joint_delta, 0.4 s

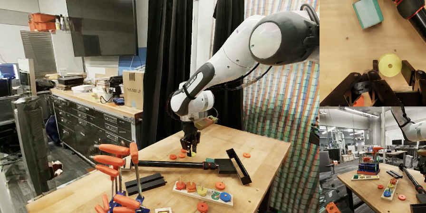R joints -13 29 -7 -105 1 128 -22, 577 -211 50, -13 0 -99, -3 100 0, 36. Camera 132 450 497, 68 -68 -26, -71 -71 -1

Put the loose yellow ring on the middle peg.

R534294513284455548487465
